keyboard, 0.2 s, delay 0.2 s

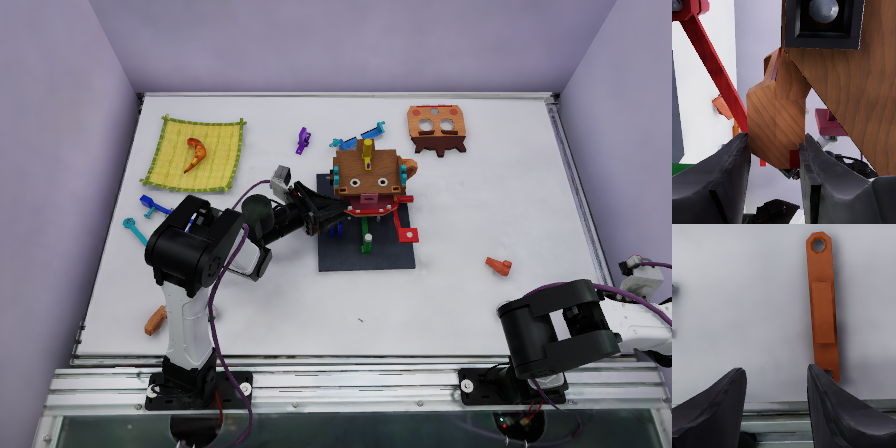R 494 863 276, -7 75 66, 99 15 -7, 32. L 22 835 508, 84 3 54, 1 -100 4, 27. Camera 954, 1 87 49, 100 -1 0

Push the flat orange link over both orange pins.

R> f2 L> x27
